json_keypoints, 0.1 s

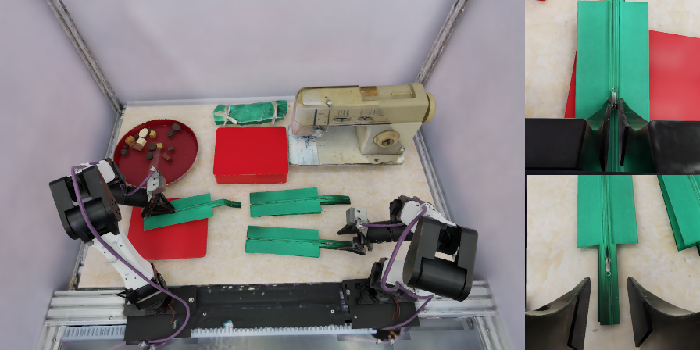R 139 -218 50, 13 88 -45, 99 -14 0, 41. L 270 296 46, 4 -85 -52, -99 -11 10, 8. Camera -168 6 954, 51 0 -86, -4 -100 -2
{"right": {"points": [123.7, -323.6, 104.3, 108.9, -213.3, 50.0, 169.2, -221.9, 50.3]}, "left": {"points": [264.3, 397.9, 108.4, 255.8, 294.1, 47.1, 283.4, 297.3, 44.2]}}

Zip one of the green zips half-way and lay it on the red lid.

{"right": {"points": [123.9, -323.6, 104.3, 108.2, -213.3, 50.0, 170.0, -222.0, 50.3]}, "left": {"points": [270.2, 400.3, 103.3, 267.1, 296.6, 42.1, 287.0, 298.9, 40.5]}}
